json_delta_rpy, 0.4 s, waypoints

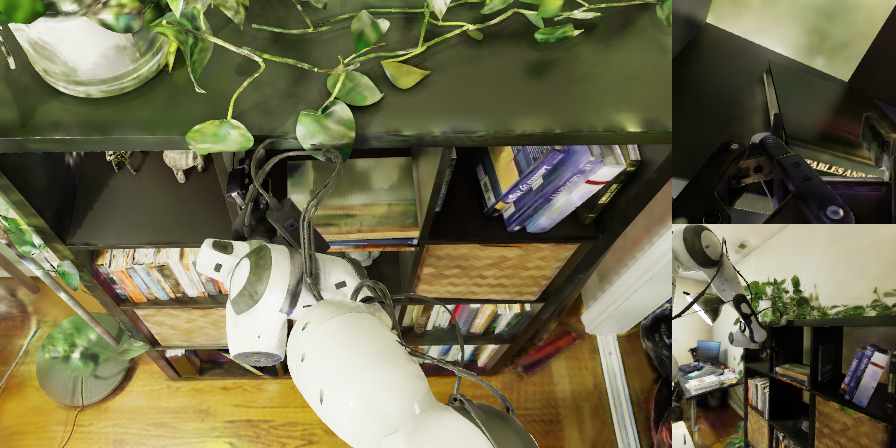R 657 224 561, 98 3 -17, -15 -40 -90, 59. Camera 76 118 1518, 45 -2 -89, -5 -100 0

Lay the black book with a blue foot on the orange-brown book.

{"arm": {"position": {"x": -3.1, "y": -36.7, "z": -3.6}, "rotation": {"roll": 0.0, "pitch": 0.1, "yaw": 0.2}, "grip": 0.68}}
